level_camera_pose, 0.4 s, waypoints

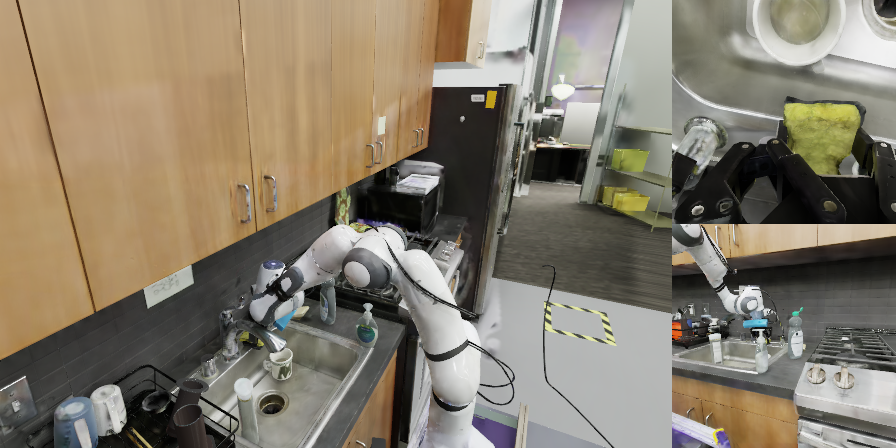R -282 851 1139, -23 96 15, -31 7 -95, 54. Camera 880, 0 34 94, 100 0 0
R430713535477596515469507405054

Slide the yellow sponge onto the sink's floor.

R467709517486598513468508405013
